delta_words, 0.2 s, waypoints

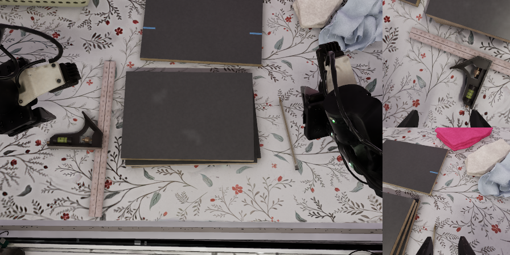R 199 755 302, -22 61 76, 97 4 24, 29. L -257 757 283, 34 91 24, 32 12 -94, 53. Camera 875, -1 95 30, 100 1 0

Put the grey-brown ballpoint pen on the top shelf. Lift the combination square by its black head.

R left 11 down 25 near 18 tipnear 2 cw 3 tipright 2 close 1 L right 9 down 7 near 16 tipnear 3 cw 9 tipleft 3 close 1
